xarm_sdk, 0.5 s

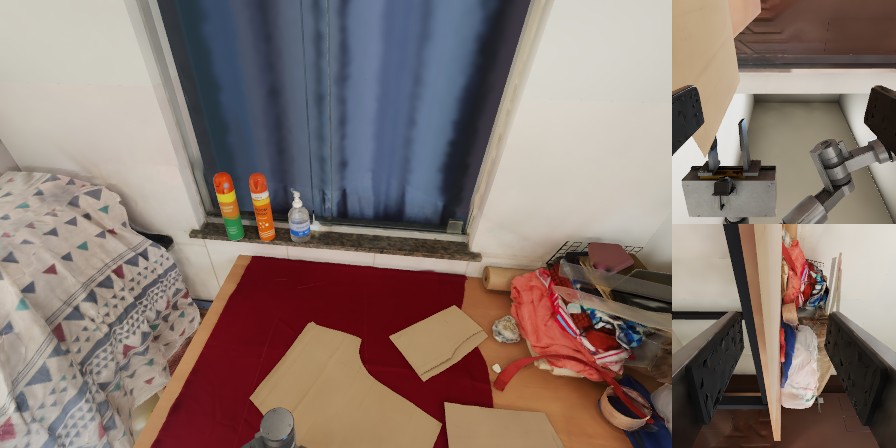R 6 -296 13, 87 -49 -1, 0 0 100, 46. L 161 -180 113, -37 -93 0, 0 0 100, 94. Base. Camera 55 -2 829, 79 0 -61, 0 -100 -1
right.set_servo_cartesian([5.9, -295.8, 13.4, 90.3, 0.0, 61.0])
right.set_gripper_position(418)
left.set_servo_cartesian([160.9, -179.9, 112.8, 90.2, -0.2, -21.6])
left.set_gripper_position(849)
base.move(0.0, 0.0, 0.0)

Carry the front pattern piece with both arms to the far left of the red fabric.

right.set_servo_cartesian([27.9, -307.9, 13.1, 90.2, -0.1, 61.0])
right.set_gripper_position(169)
left.set_servo_cartesian([160.9, -179.9, 112.7, 90.2, -0.1, -21.6])
